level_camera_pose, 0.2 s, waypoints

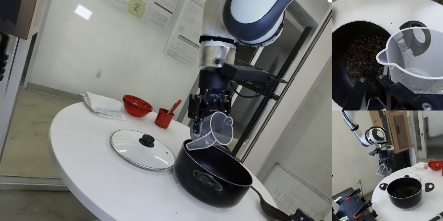R 181 133 503, 35 93 -12, -77 21 -60, 75. Camera 336, 11 23 97, 91 -41 0
R545533376535593488423521440075

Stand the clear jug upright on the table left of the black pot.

R533540369547584473432515429035
